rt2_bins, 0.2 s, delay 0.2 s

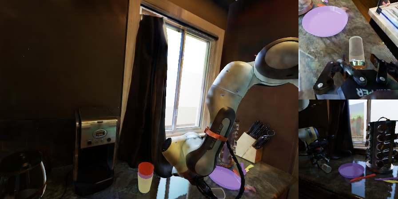R 344 8 29, -26 -67 -70, -93 36 1, 74. Camera 38 563 501, 87 -49 -8, -48 -87 9

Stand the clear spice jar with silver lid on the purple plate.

0 128 128 128 129 128 128 169
